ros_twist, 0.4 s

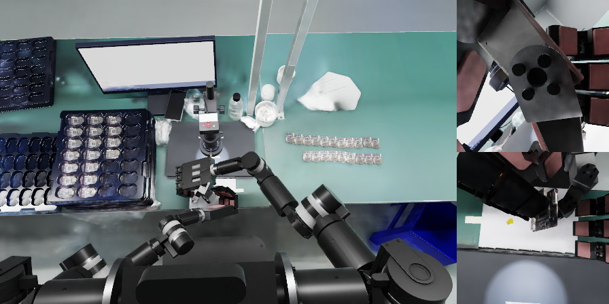R 383 34 79, -79 29 -54, 61 45 -65, 71, tips -29 89 164, -14 164 189, -20 188 165, -17 207 137. L 432 -14 68, 64 21 -74, -37 93 -6, 0, tips -14 -101 156, -23 -89 112, -30 -107 89, -29 -126 65. Camera 60 -48 1466, 34 -2 -94, -4 -100 1

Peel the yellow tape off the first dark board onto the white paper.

right_twist: {linear: {x: 0.010, y: 0.014, z: 0.024}, angular: {x: 0.00, y: 0.00, z: 0.00}}
right_gripper: {position: 0.071}
right_thumb: {thumb_x: 0.000, thumb_y: 0.000, thumb_z: 0.000}
right_index: {index_x: 0.000, index_y: 0.000, index_z: 0.000}
right_middle: {middle_x: 0.000, middle_y: 0.000, middle_z: 0.000}
right_ring: {ring_x: 0.000, ring_y: 0.000, ring_z: 0.000}
left_twist: {linear: {x: 0.000, y: 0.000, z: 0.000}, angular: {x: 0.00, y: 0.00, z: 0.00}}
left_gripper: {position: 0.000}
left_thumb: {thumb_x: 0.000, thumb_y: 0.000, thumb_z: 0.000}
left_index: {index_x: 0.000, index_y: 0.000, index_z: 0.000}
left_middle: {middle_x: 0.000, middle_y: 0.000, middle_z: 0.000}
left_ring: {ring_x: 0.000, ring_y: 0.000, ring_z: 0.000}
